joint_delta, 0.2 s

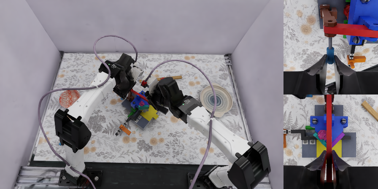R joints 37 92 73 -23 -12 -11, 334 -18 185, 46 60 -65, 80 -60 1, 10. L joints -28 118 114 -73 3 10, 370 113 161, 19 -14 -97, -60 -80 0, 12. Camera -5 10 909, 46 2 -89, 2 -100 0

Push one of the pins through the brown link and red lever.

R500500500500500500490 L497516524494498498488
